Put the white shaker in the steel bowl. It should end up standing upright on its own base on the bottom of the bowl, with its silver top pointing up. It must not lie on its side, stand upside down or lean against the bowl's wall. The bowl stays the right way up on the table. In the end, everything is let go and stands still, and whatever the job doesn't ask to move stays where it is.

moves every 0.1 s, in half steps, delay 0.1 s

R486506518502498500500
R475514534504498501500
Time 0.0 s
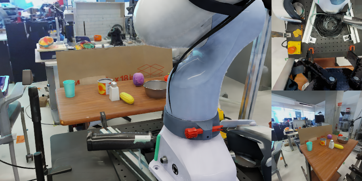C521 R529543441506598479403500474087e541447341

R457522555506496501500
R444530569506496501500
R436532577
R433532583502500502493
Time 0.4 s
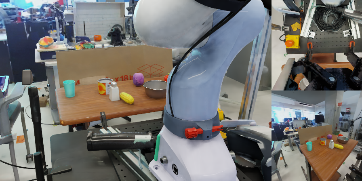C521 R524546447505598484404500471087e541444345

R430532586502500502493
R430532588502500502495
R430532588502502500500
R430534588504502501500
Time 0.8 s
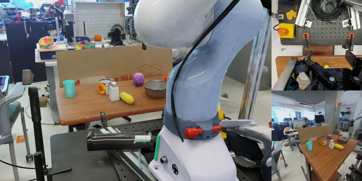C521 R515551459504599487405500468080e538438360

R430534588
R430536588504500501495
R430538588504500503495
R430540588
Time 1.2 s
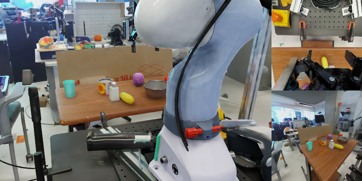C521 R508555469504599490406501467078e534436373

R430542586504502503500
R430544586504502503500
R430544586504502503500
R430546586504502503495
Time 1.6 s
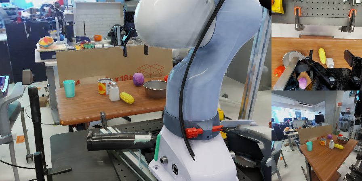C521 R498562481503600493406501465076e529435388

R430548586504500503495
R433550585506500503500
R433556583506502503500
R433560581506502503500
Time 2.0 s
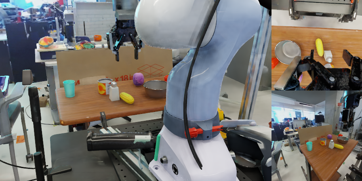C521 R491568490503600495407501463071e524437400

R438558576
R452546560
R460542551504502501500
R465538544
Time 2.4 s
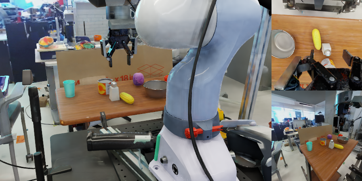C521 R484576499502600497407501462071e519441412

R468536539
R473532535
R477528532504502501500
R481524527504502501495
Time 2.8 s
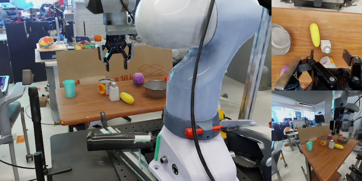C521 R481581503501600498408500462071e517444417

R486522522504502501495
R486520518
R489518516
R489518516
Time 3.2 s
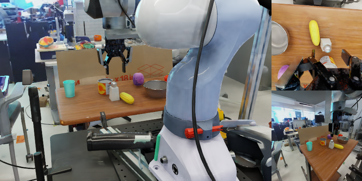C521 R480584504501600499408500462066e516446420

R489514516
R489508514
R489504512
R489500512
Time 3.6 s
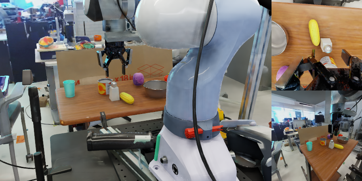C521 R480586504501600498408500462066e515446421

R490500510
R492500511
R492500509
R497502507
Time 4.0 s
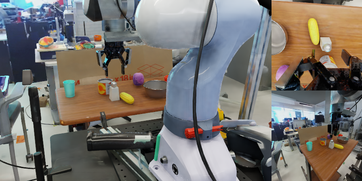C521 R479586505501600499407500462066e515447421

R499502504
hold
hold
hold
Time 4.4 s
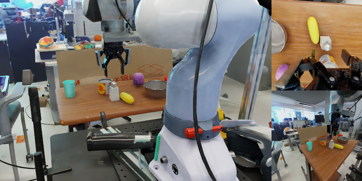C521 R479586506501600499407501463066e514447422

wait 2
R498518498502498500500
R495536495
R495556493
R498566489
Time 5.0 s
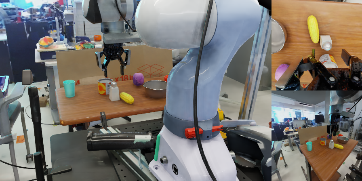C521 R478588506501600500407501462066e514448423

R500564490
R502546492
R501536494
R501528496500498500500
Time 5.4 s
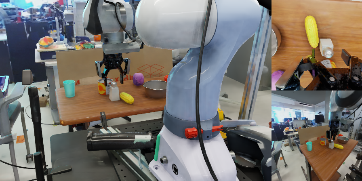C521 R478597505501600500408501462066e512451428

R500524498
R500522498
R500522498
R500520500
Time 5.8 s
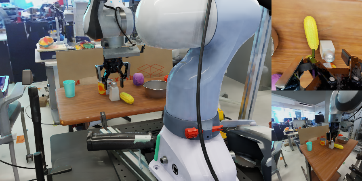C521 R478601505501600500408501462066e511453430

R500520500
R502518500
R502514502
R502508502
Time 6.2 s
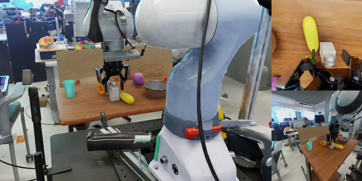C521 R478604505501600500408501462066e511454431

R502504502
hold
hold
hold
R502500500500498500460
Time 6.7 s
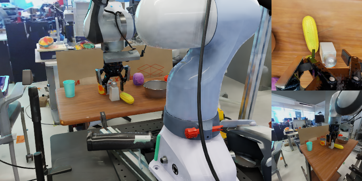C521 R478604505501600500408501461066e510455432

R502500500500498500460
R502500500500498500460
R502500500500498500460
R502500500500498500460
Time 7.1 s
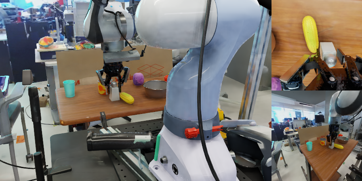C521 R478604505501600500408501461040e510455432

R502500500500498500464
R502500500500498500469
R502500500500498500469
R502500500500498500469
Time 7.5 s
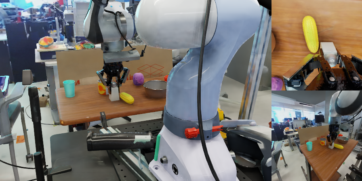C521 R478604505501600500408501461031e510455432

hold
hold
hold
hold
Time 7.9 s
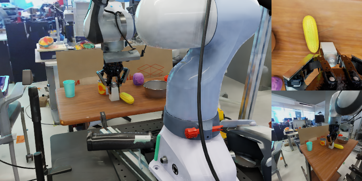C521 R478604505501600500408501460031e511455431

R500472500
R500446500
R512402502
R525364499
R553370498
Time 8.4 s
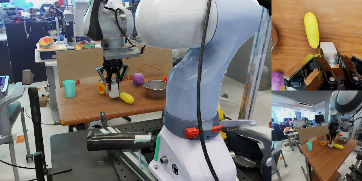C521 R478597508501600502408501460031e512452428

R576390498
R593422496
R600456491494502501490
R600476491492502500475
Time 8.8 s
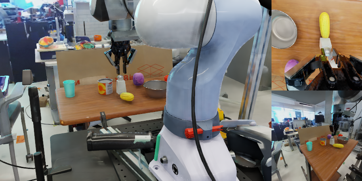C521 R490584512502600504408503460016e518447422

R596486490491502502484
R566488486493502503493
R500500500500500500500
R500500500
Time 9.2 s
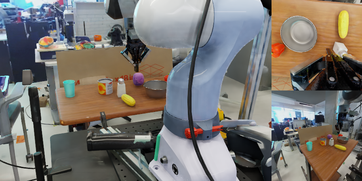C521 R502584514502600503408503460000e521446422

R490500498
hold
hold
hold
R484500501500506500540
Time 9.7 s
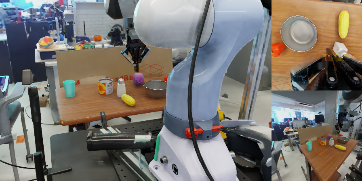C521 R501584514502600503409503459000e521446422

R467502502498508502540
R445506502498512502540
R426512502498516502540
R420524501498518502540
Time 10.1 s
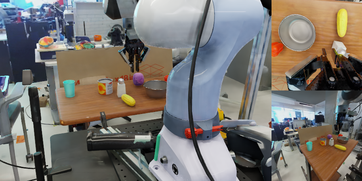C521 R498584515502600503408503461024e520447423

R422536501496518501536
R438550502496518501527
R450562505496520501519
R464566505498520502511
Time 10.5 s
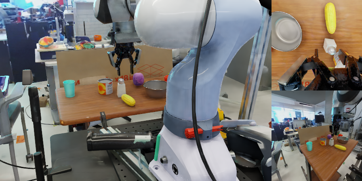C521 R488590514502600502405503467062e516450427

R473564505497518504500
R478554506497516504500
R481534504497512504500
R483526505499512504500
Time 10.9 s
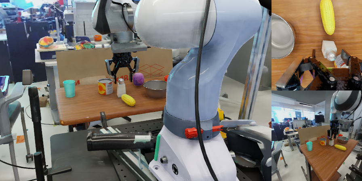C521 R487598514502600501404502472064e514454432

R483520503499512504500
R484518501499512504500
R484520499497512504500
R484516499498510502500
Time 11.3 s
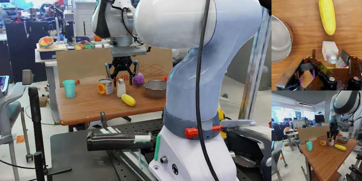C521 R487601515502600501404502474064e513456434

R484518501498512502500
R484518501499512504500
R485514501499510504500
R486510499499510504500
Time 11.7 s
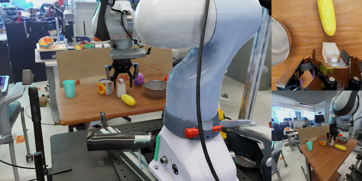C521 R487604515502600500403502476064e512457435

R486504499500508502500
R486500499500508502500
R486498499500508502500
R486498499500508502500
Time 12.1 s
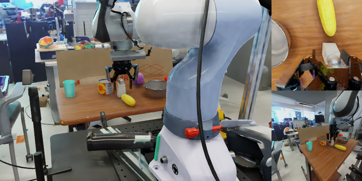C521 R486605515502600500403502477064e512458436

R488498498500506502500
R490500498
R496500499
hold
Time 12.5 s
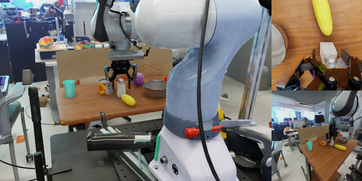C521 R485605515501600500402501479064e511458436

hold
hold
R502500500498500500460
R502500500498500500460
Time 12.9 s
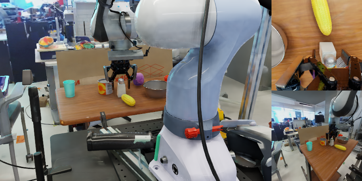C521 R484605515501600500402501480061e511458436

R502500498498500500460
R502500498498500500460
R503500496498500500460
R502500498498500500466
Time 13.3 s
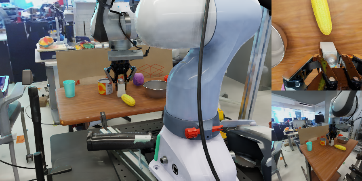C521 R484605515500600500402501480033e511458436

R502500498498500500469
R502500498498500500469
R502500498498500500469
hold
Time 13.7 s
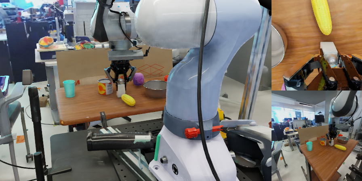C521 R485605515501600500402501480031e511458436

hold
hold
hold
R500476498
R500452498
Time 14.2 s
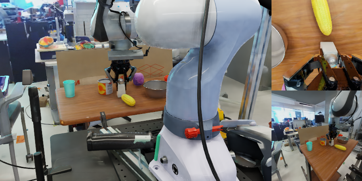C521 R485605515501600499402501480031e512458435

R506412499
R513378498
R545368497
R575376492
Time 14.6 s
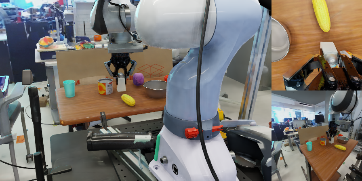C521 R485594517501600499402501481031e514454432

R598412488
R609448482
R598476478
R592490477
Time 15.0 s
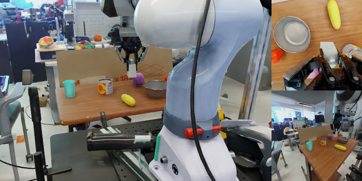C521 R500584518501600499402501482031e519449426

R585494480502494502490
R580494485502494502490
R556490486504494501490
R545494488504494501490
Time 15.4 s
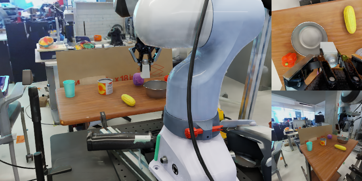C521 R513585518501600498402501482031e523448426

R535498488506494501490
R533502488506494501490
R534504490506496501490
R530502494507496503490
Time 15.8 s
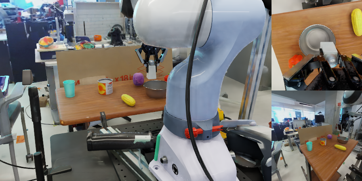C521 R518586517502600497402501482031e524448426

R523504496507496503490
R516508499508494502490
R515510499508494502490
R512512500508496502490
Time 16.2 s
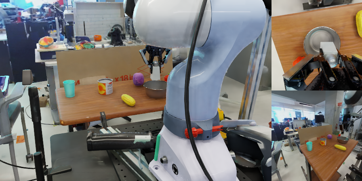C521 R521586516501600497402500481031e526448426

R512514500508496502490
R510512502508496502490
R508508502508496502490
R504506503506496501490
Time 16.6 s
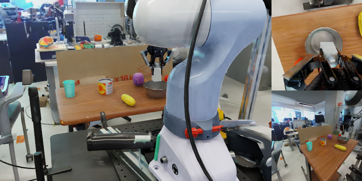C521 R522588516501600497402500482031e526448426

R504502503506496501490
R502502502506494501490
R502502502508494502490
R502502502506496501490
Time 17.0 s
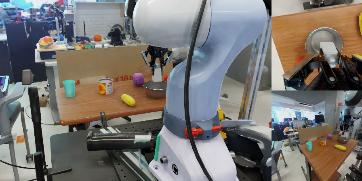C521 R523588516501600498402500481031e526448427

hold
hold
hold
R498496498
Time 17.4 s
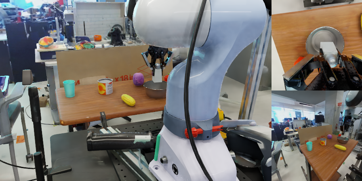C521 R523589517500600499402500480031e526448426

R498496498
R498496498
R498496498
R498496498
R498496498
R498496498
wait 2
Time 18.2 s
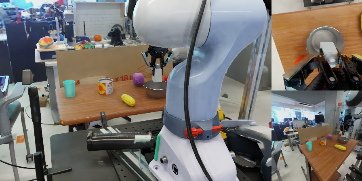C521 R523588517500600500402500479031e526448426

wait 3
R502520500
R504540503
R504556503
R503566507
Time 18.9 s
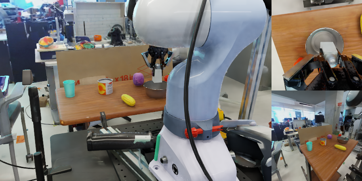C521 R523589516500600499402500480031e526448426

R502566511
R502556513
R501548515
R501540515
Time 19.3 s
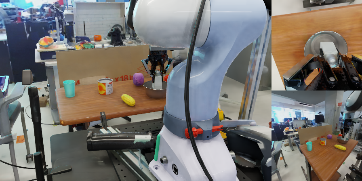C521 R523596515500600499402500480031e526451430

R501536516
R501536516
R503532517
R502532519
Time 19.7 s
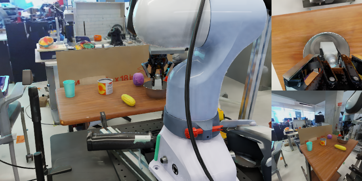C521 R523600514500600499402500480031e525452432

R502532519
R501528518
R500524520
R500518520
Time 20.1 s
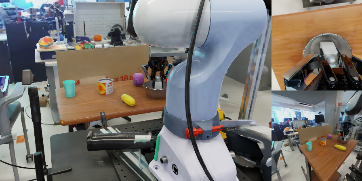C521 R523602514500600499402500480031e525453433

R500516520
R500516520
R501516518
R501514516
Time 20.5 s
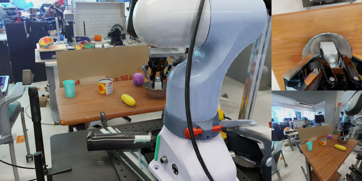C521 R523603515500600499402500480031e525454434

R502512513
R501508506
hold
hold
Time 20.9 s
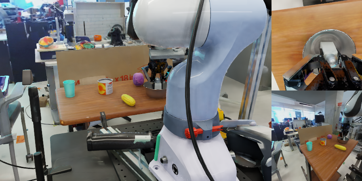C521 R523604517500600500402500480031e525456436

hold
hold
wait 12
R500498498500500498525
R500498498500500498525
